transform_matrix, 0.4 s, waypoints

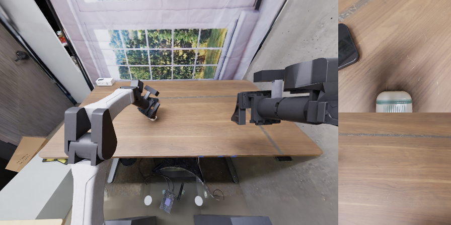R 337 -242 239, 74 3 -67, 4 -100 0, 74. L 544 155 46, 41 -41 -82, -69 -72 1, 73. Camera 87 37 547, 69 -1 -72, -2 -100 -1
right matrix: 0.666 0.038 0.745 0.337 0.028 -0.999 0.026 -0.242 0.745 0.003 -0.667 0.239; gripper: 0.074
left matrix: 0.594 -0.695 0.406 0.544 -0.563 -0.719 -0.408 0.155 0.575 0.014 -0.818 0.046; gripper: 0.073

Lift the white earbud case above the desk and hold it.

right matrix: 0.667 0.038 0.744 0.337 0.028 -0.999 0.026 -0.242 0.745 0.003 -0.667 0.239
left matrix: 0.610 -0.683 0.402 0.551 -0.562 -0.731 -0.387 0.151 0.558 0.010 -0.830 0.019
